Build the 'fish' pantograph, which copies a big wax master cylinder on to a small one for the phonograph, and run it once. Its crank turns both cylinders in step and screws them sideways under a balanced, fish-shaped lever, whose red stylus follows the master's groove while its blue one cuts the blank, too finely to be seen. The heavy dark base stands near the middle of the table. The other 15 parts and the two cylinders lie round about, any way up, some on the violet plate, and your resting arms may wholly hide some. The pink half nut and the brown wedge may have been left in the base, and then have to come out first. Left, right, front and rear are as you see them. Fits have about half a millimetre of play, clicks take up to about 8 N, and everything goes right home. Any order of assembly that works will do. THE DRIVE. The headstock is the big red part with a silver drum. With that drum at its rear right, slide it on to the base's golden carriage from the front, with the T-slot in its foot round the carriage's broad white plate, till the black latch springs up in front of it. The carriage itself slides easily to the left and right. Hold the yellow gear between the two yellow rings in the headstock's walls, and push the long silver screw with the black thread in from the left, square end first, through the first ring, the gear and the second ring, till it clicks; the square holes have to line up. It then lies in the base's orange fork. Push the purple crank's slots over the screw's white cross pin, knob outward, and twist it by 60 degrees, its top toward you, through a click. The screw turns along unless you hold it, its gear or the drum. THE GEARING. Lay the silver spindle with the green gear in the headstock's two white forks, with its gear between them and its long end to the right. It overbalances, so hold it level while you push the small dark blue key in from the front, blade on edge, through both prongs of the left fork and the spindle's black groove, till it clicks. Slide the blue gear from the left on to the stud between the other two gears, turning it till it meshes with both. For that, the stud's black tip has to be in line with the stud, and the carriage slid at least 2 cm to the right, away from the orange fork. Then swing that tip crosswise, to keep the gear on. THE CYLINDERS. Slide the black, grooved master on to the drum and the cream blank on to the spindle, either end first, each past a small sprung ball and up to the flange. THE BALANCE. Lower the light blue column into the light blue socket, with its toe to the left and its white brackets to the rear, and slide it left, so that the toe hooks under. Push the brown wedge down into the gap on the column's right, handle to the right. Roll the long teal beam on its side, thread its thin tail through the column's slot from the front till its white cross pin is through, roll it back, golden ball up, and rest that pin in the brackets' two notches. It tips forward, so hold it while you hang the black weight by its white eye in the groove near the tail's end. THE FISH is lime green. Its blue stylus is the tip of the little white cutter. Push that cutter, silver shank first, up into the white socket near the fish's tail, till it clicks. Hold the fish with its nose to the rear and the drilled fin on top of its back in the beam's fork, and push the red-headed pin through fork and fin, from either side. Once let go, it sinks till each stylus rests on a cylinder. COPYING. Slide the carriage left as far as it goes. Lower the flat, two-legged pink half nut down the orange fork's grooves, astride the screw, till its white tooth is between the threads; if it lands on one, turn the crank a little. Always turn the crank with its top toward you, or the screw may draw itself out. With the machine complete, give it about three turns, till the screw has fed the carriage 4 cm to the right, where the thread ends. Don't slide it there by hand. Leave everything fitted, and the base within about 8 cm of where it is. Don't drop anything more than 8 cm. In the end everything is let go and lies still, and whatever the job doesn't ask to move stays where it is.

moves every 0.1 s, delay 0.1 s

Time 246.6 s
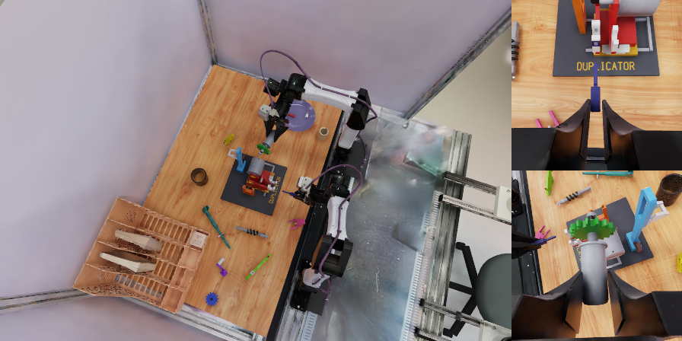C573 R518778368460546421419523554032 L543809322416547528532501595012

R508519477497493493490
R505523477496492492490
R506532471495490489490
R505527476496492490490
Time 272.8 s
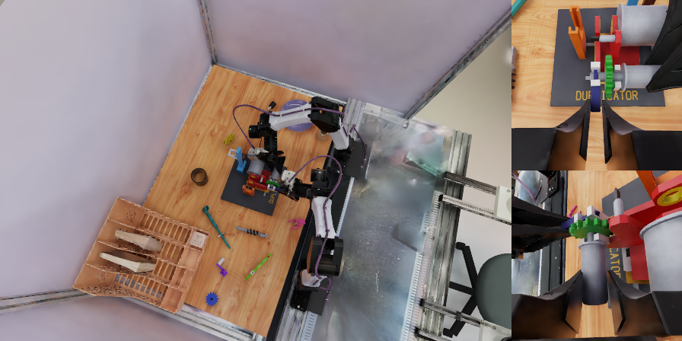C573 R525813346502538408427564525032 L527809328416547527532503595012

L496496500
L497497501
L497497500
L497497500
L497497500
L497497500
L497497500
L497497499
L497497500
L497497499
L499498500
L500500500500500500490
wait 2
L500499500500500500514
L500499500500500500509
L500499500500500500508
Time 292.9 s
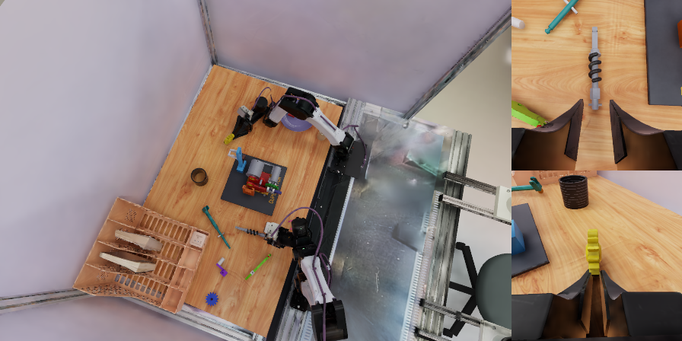C573 R474831396428497431430501572012 L513821282417549525528499596031

R501463500
R501470500502500503490
R502484499
R503494499
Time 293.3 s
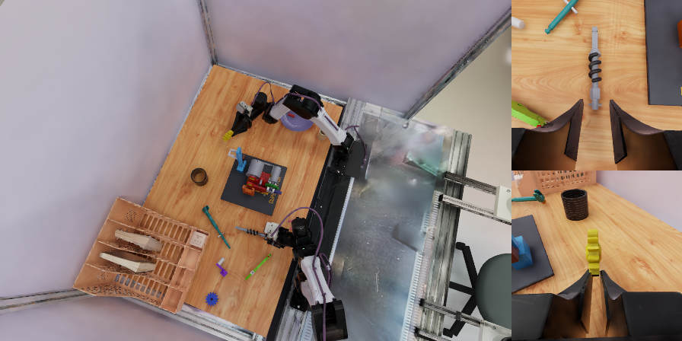C573 R473823396428497431430501572012 L513821282417549525528499596031

R503495499
R502493499
R502492499
R501491500501500503490
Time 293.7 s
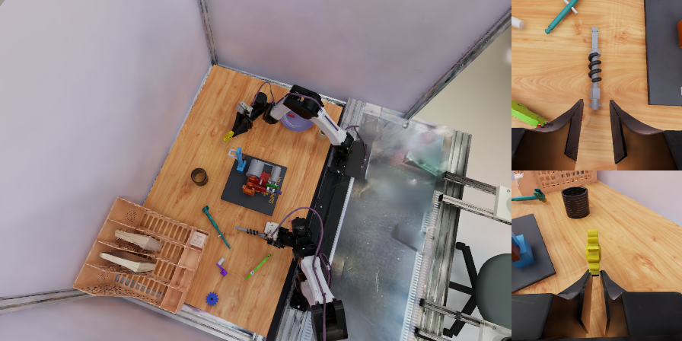C573 R474824396428498431431503572012 L513821282417549525528499596031

R500491501501500503490
R499493501501500503490
R500496500
R500498500
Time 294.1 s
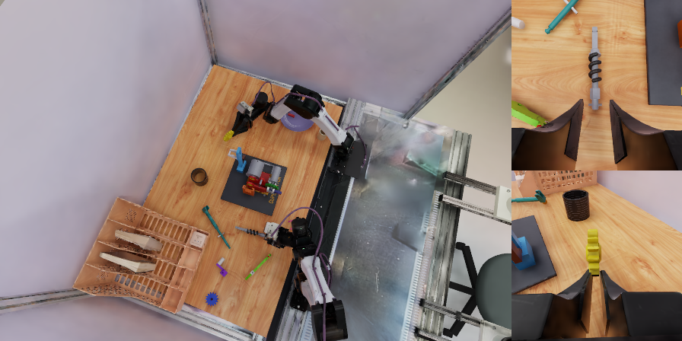C573 R474822396428497431431501572012 L513821282417549525528499596031

hold
hold
hold
hold
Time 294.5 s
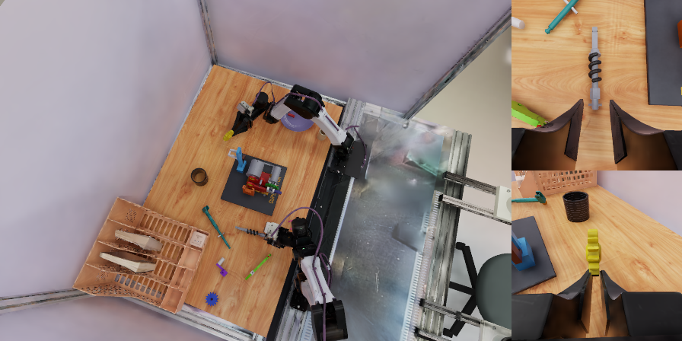C573 R474821396428497431430499572012 L513821282417549525528499596031

hold
L498497500495501494500
L495493501490501488500
L494491501487502482500
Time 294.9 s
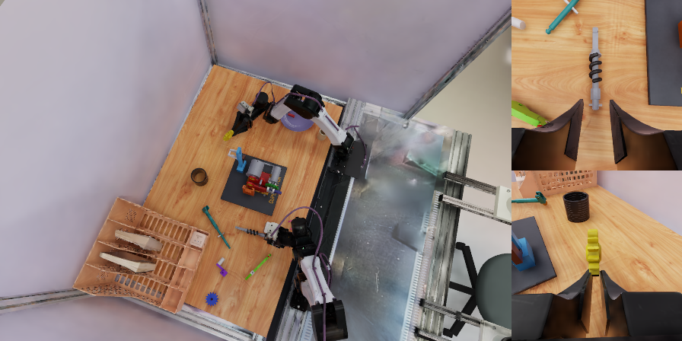C573 R474821396428497431430500572012 L512820282417551523527499596031

L498496499485504477500
L504505495483507474500
L508510493482508472500
L510513494483508471500
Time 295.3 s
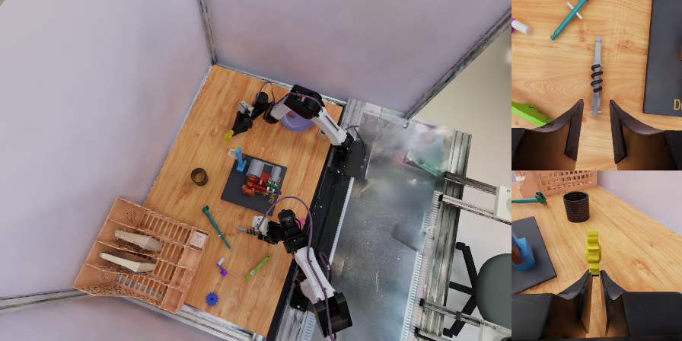C573 R474821396428497431430500572012 L507815284426565515523503597031

L510513495485508470500
L511514496487507469500
L511514496488507469500
L512515498491506469500
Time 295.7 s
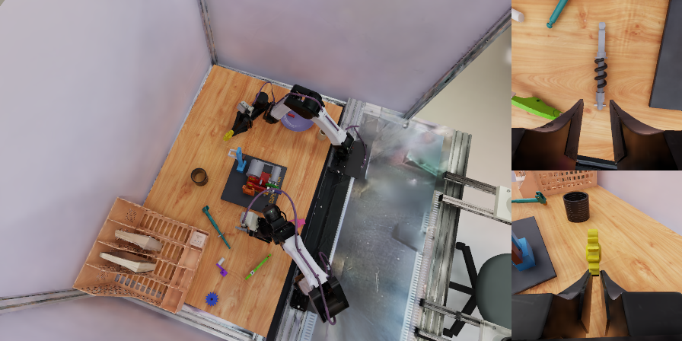C573 R474821396428497431430500572012 L505817284444583506525510596031

L513516498493505469500
L513514498496504469500
L513512499498503470500
L514508500499503476500
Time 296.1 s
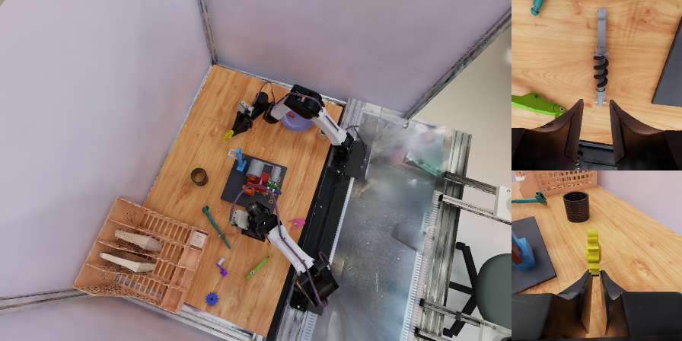C573 R474821396428497431430500572012 L504821284466594500526510596031

L514507501501503477500
L514506500501502478500
L512505501502501478500
L510505500502500479500
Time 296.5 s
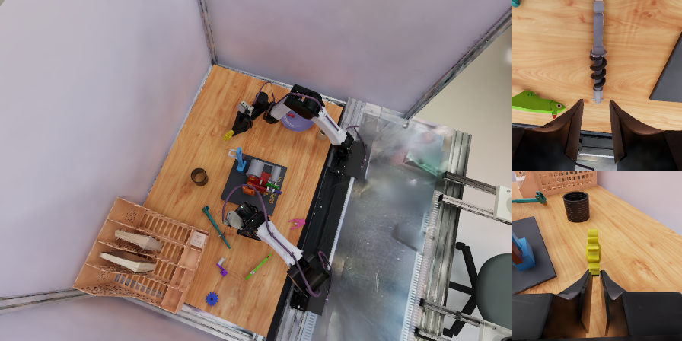C573 R474821396428497431430500572012 L503823284483599499526506596031

L513502500503502484500
L514500500502503488500
L515499500502503491500
L513498500502503493500
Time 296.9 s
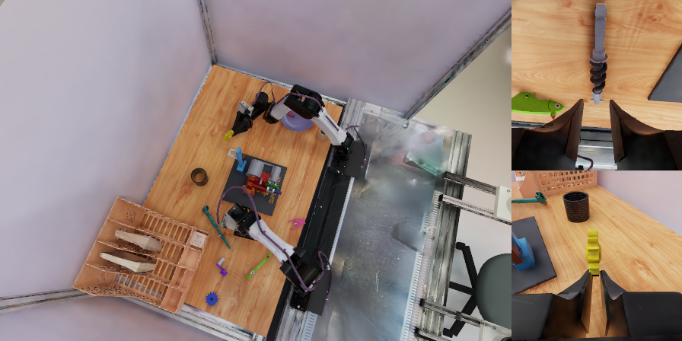C573 R474821396428497431430500572012 L503824284492600499524503597031

L512499500502503493500
L511499500502503494500
L509499500501502495500
L506499499501502496500
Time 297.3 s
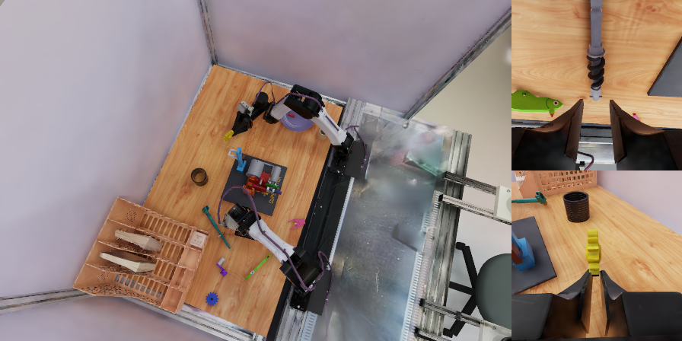C573 R474821396428497431430500572012 L505824284496600500526501597031

L504500499
hold
hold
hold
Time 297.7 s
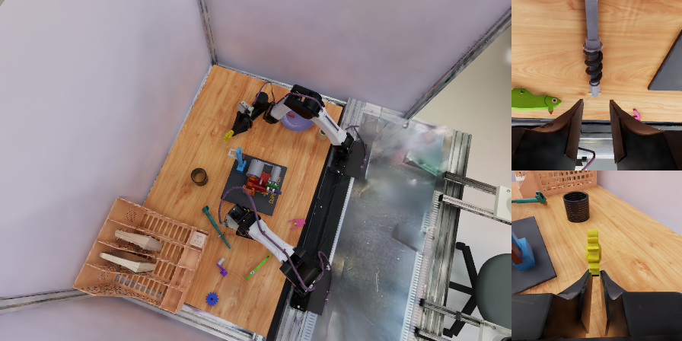C573 R474821396428497431430500572012 L506823284499600501527499596031

hold
L502509498
L505516498
L507521497499499499500
L508524496
L506522498
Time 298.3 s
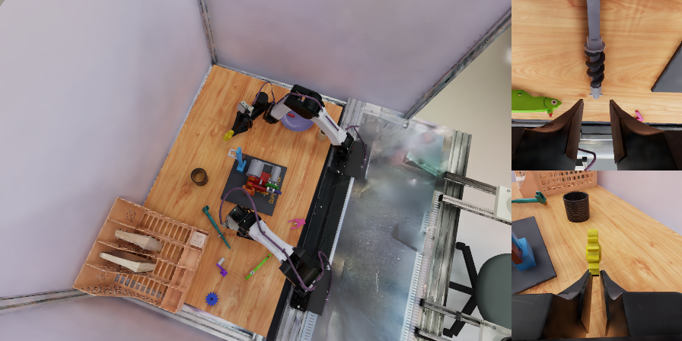C573 R474821396428497431430500572012 L507826283500600501528499596031

L505521499
L505518499
L505517499
L505516499
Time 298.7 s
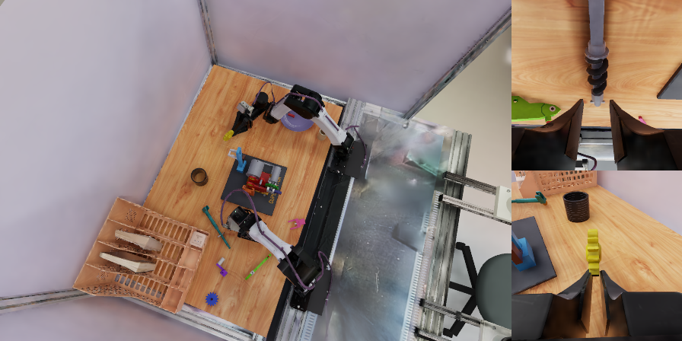C573 R474821396428497431430500572012 L508830283500600500528500596031

L506517499
L506517500
L506514500
L505511500
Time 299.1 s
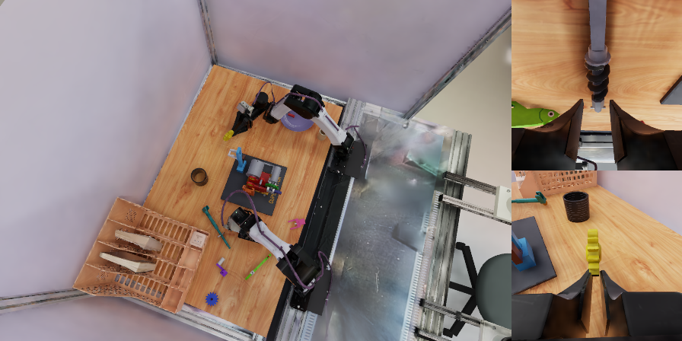C573 R474821396428497431430500572012 L508832282500600501528499596031

L505509500
L506508499
L506508499
L507508499
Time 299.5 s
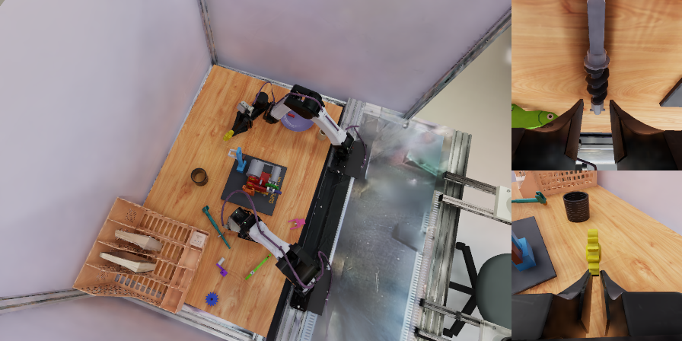C573 R474821396428497431430500572012 L508833283500600501527499596031

L506507499
L504504501
L501502501
hold
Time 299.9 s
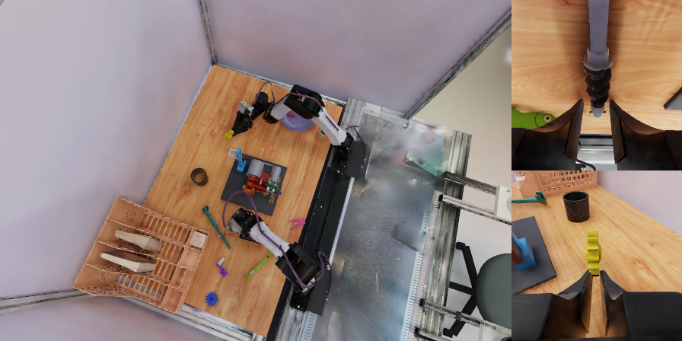C573 R474821396428497431430500572012 L509835282501600500527500596031

hold
hold
hold
L501500499500500500470
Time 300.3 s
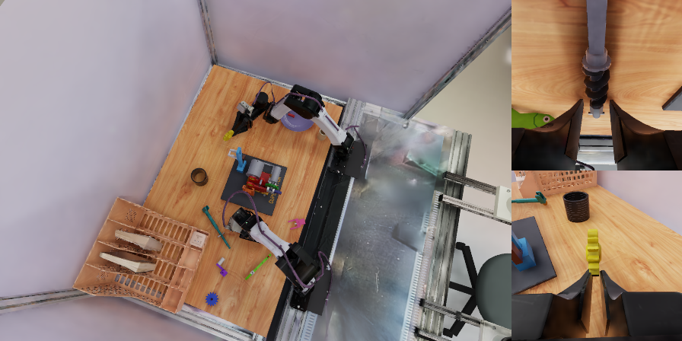C573 R474821396428497431430500572012 L509835283500600501526499597031

L501500499500500500470
L500500500500500500480
L500500499500500500485
L500500499500500500485
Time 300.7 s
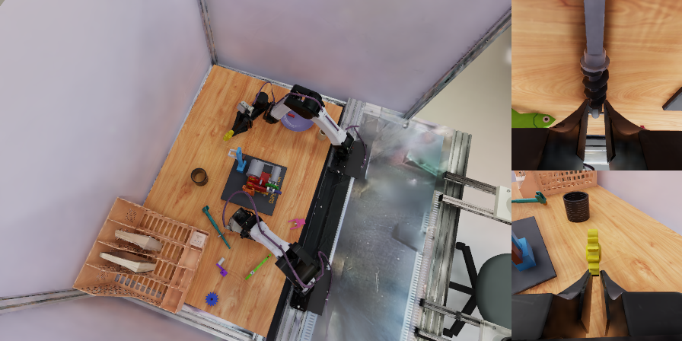C573 R474821396428497431430500572012 L509835283500600501526499597016

L500500500500500500485
L500493499
L500486499
L500473499
L499460500
L497461502
L494467505503500503490
L496478503502500502490
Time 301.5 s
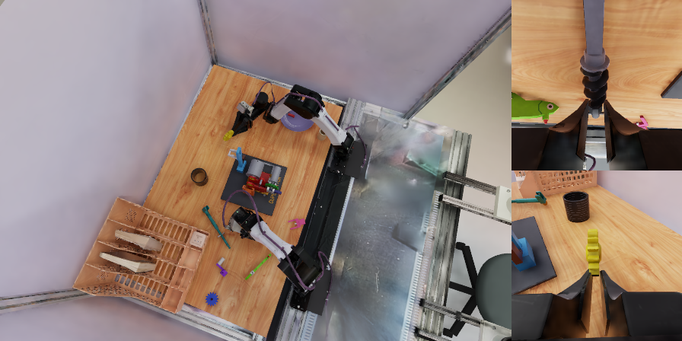C573 R474821396428497431430500572012 L510829282502600499526500597016

L497485502
L496486503
L494486505502500503490
L494488505502500503490
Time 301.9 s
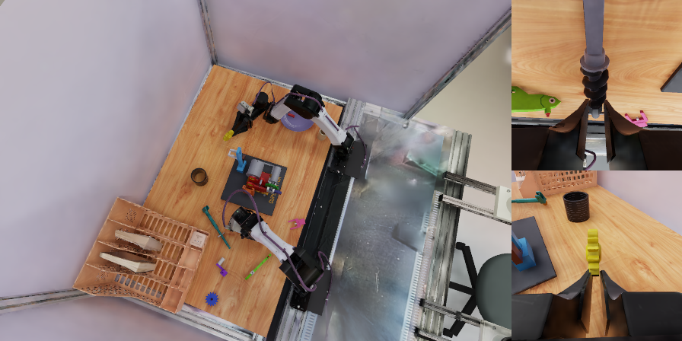C573 R474821396428497431430500572012 L511828282502600499526501597016

L496490504502500503490
L498494501
hold
hold
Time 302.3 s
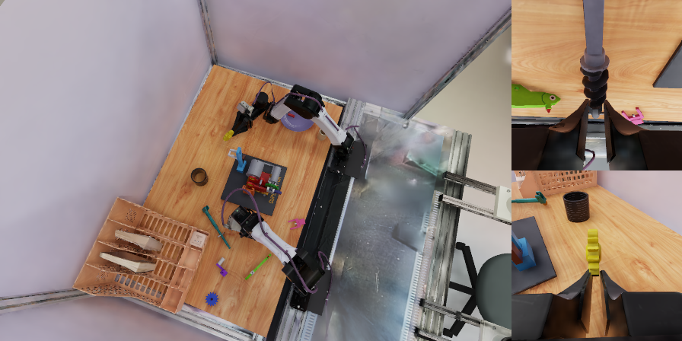C573 R474821396428497431430500572012 L509825283500600501526499597016

hold
L499502500
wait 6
L497502497500508500490
L495502494500517500490
L493502491500524500490
L490502489500529500490
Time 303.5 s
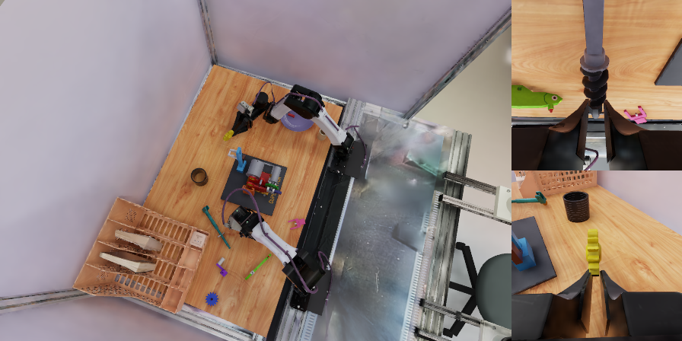C573 R474821396428497431430500572012 L509824282500600501532499595016

L488502488500530500490
L486502488499532501490
L484502488499532501490
L483502488499532501490
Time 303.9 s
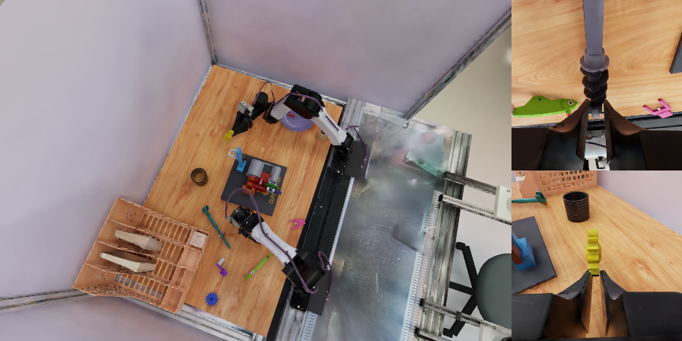C573 R474821396428497431430500572012 L508824280500600501556499583016

L482502489499532501490
L481503489499532500490
L481503490499532500490
L480504491499532500490
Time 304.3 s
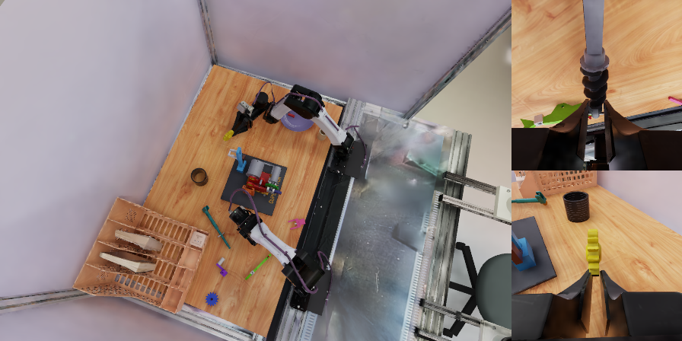C573 R474821396428497431430500572012 L505824277500600501577499564016

L481504491499533500490
L481504492499533501490
L481505494499533501490
L480505495499532501490
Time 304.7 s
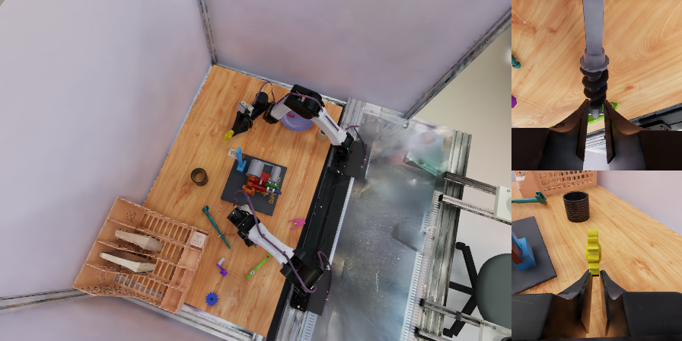C573 R474821396428497431430500572012 L501824275500600501592500540016

L480507496499532501490
L480507497499532501490
L480507498499532501490
L481508499499532501490
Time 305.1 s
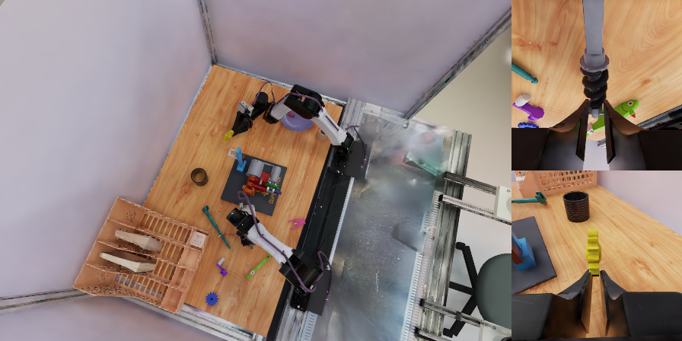C573 R474821396428497431430500572012 L497825274499600500599501512016

L481509499499532500490
L481510500499532500490
L484514500499527500490
L486516500499521500490
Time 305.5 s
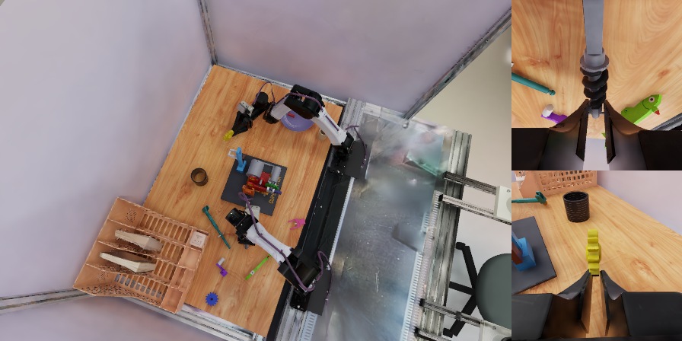C573 R474821396428497431430500572012 L494827274499600500599501484016

L489517500499516500490
L493517497499511499490
L496517495499508499490
L499518494499505498490
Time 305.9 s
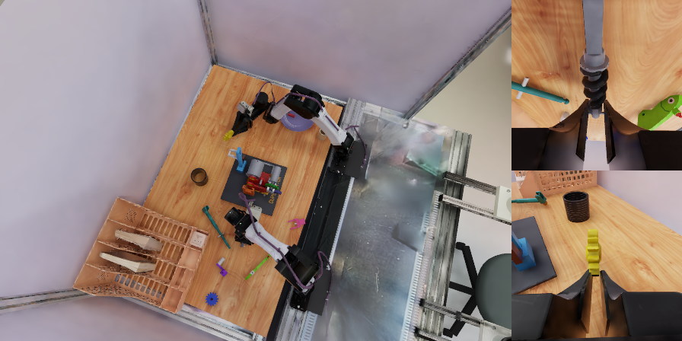C573 R474821396428497431430500572012 L490829276497600501596503471016

L501521492498503497490
L502521492498502497490
L503519492498502497490
L503515492498502497490
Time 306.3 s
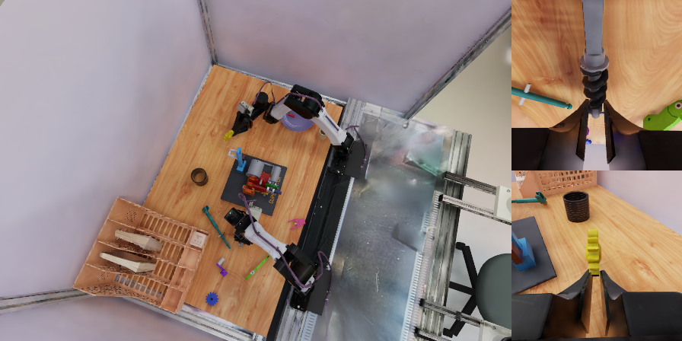C573 R474821396428497431430500572012 L490831276496600502595504468016

L503513492498502497490
L503512492498501497490
L504512491498501497490
L504512491497501497490
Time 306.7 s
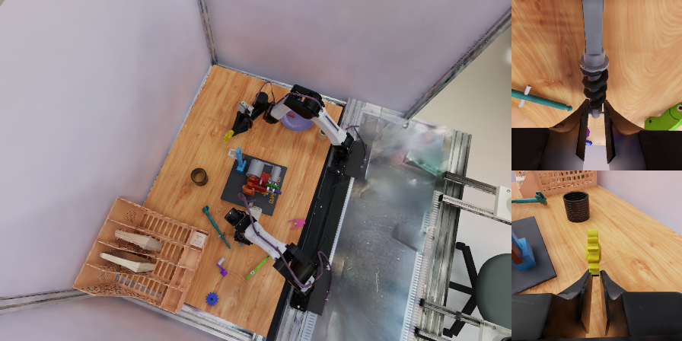C573 R474821396428497431430500572012 L489832276496600502595504468016

L504511492498501497490
L502507495
L501502498
hold
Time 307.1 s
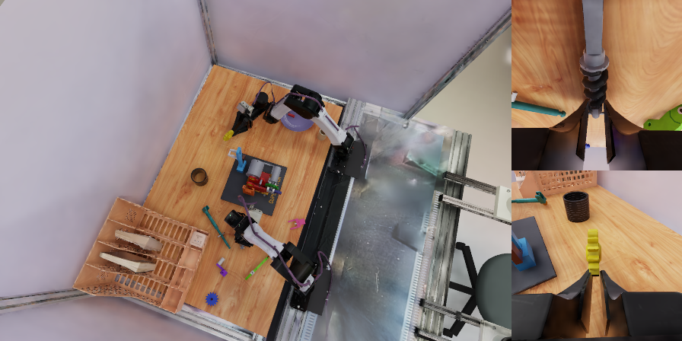C573 R474821396428497431430500572012 L490835274499600500595501467016

hold
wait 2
L501499501500500500514
L501499501500500500514
L501499501500500500513
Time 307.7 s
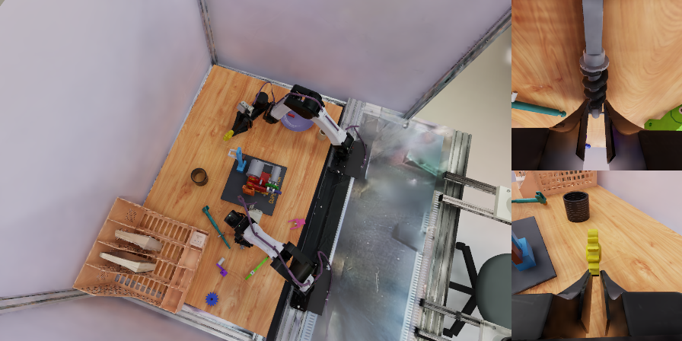C573 R474821396428497431430500572012 L490835274499600500594501467022

hold
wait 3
L500491502
L501482505
L502469508
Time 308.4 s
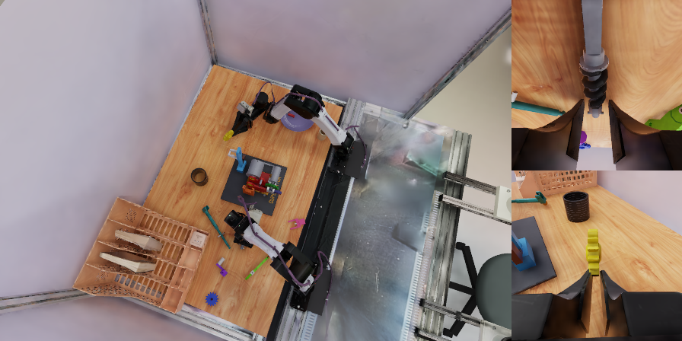C573 R474821396428497431430500572012 L490835274499600499594501467029

L502457512
L501461512
L503472508
L504485502
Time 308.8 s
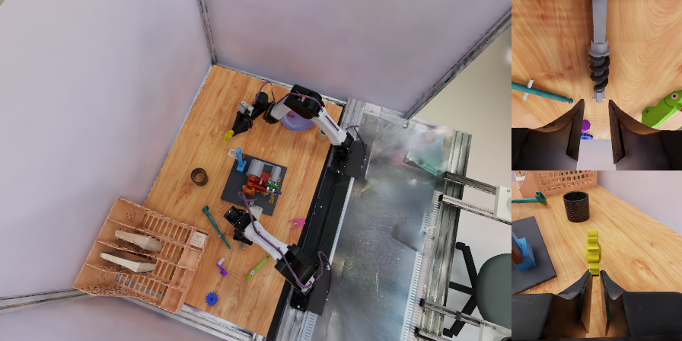C573 R474821396428497431430500572012 L490827276498600500594502466029

L504491501
L502491503
L500491504
L499491505
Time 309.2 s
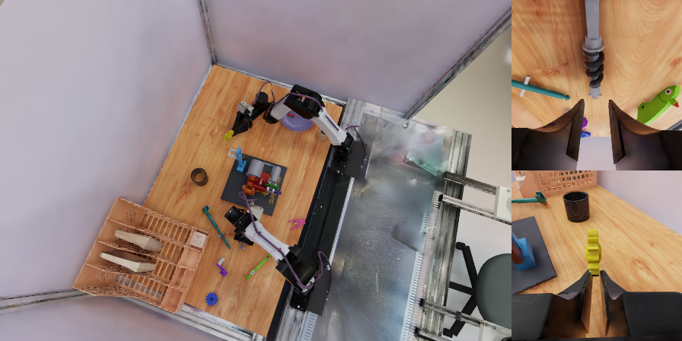C573 R474821396428497431430500572012 L491826276500600499594500467029

L498492504
L499495502
L500498500
hold
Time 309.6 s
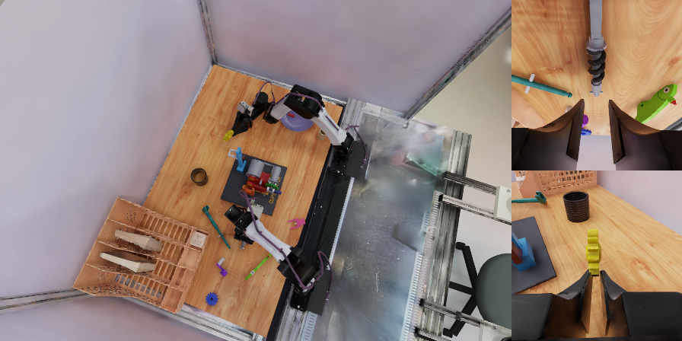C573 R474821396428497431430500572012 L491824277498600500594501467029

hold
hold
L499500497501492499500
L499499494501484498500
L499499492502477498500
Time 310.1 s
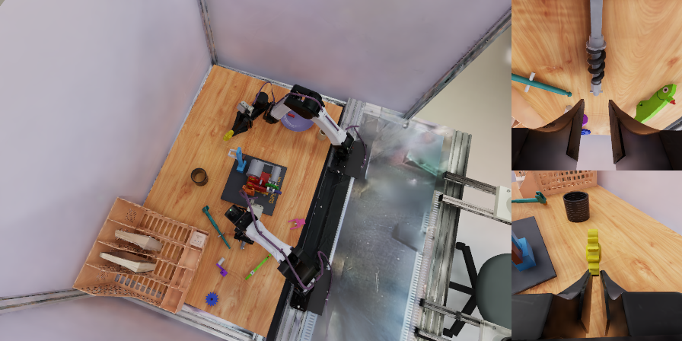C573 R474821396428497431430500572012 L491823277498600500595502469029

L499499491502472497500
L500500490502470496500
L501500491503470496500
L502501493503470495500
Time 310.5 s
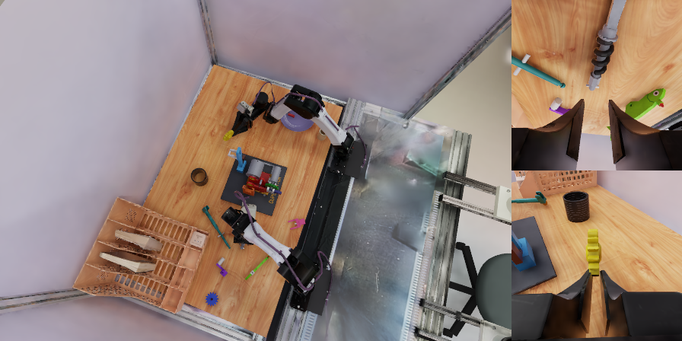C573 R474821396428497431430500572012 L491822274498600501600502492029

L503502493502469495500
L502501494502469495500
L502501494502469495500
L502502494502469494500
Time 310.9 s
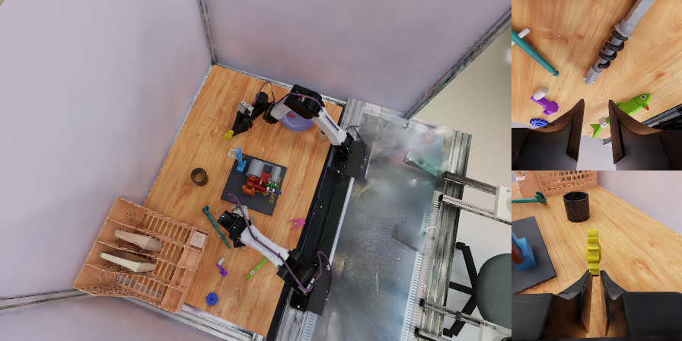C573 R474821396428497431430500572012 L491821272499600503598500520029

L502503494502469494500
L502503496502469494500
L502503497502469494500
L501503497502469494500
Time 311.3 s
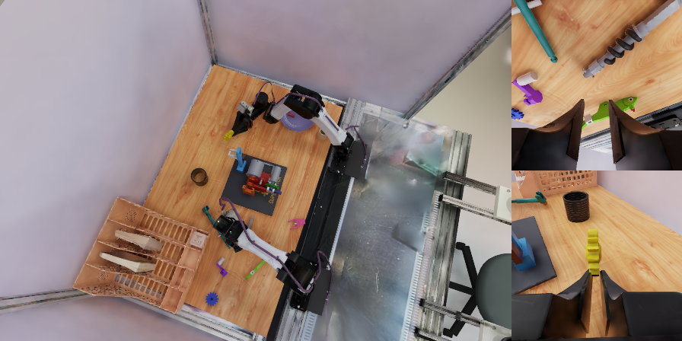C573 R474821396428497431430500572012 L491820271500600505589498546029

L500503497502469493500
L500503497502469493500
L499503498502469493500
L500505499502469493500
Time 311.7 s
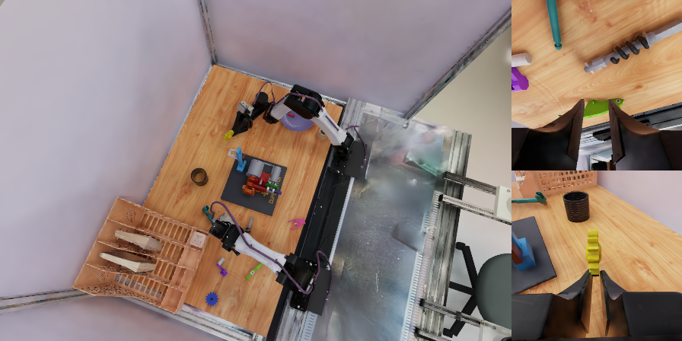C573 R474821396428497431430500572012 L490818270501600507572494569029

L500505499502469492500
L500506500501469492500
L499506500501469492500
L499507500501470492500
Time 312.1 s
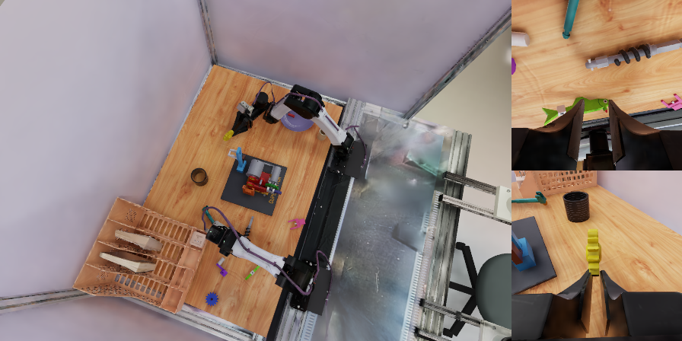C573 R474821396428497431430500572012 L490817269502600509550491586029

L500507500502469492500
L500508500502469492500
L501509500502469492500
L502510500501469492500
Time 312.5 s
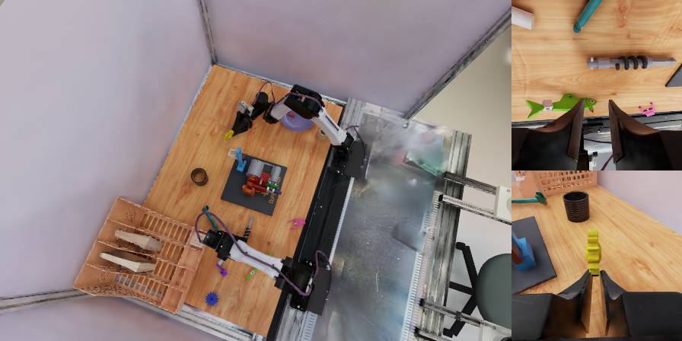C573 R474821396428497431430500572012 L490817269503599511523488597029

L503511500501469492500
L504513499501469492500
L506514499501469491500
L505513498502469492500
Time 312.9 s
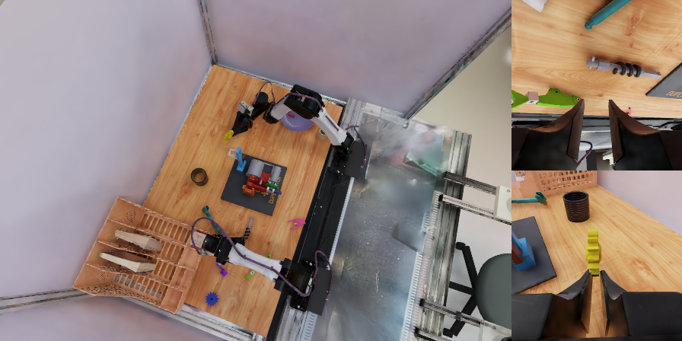C573 R474821396428497431430500572012 L490817269505599513495488599029

L502511499502469493500
L500510500502469494500
L499509500502469494500
L499509500502469494500
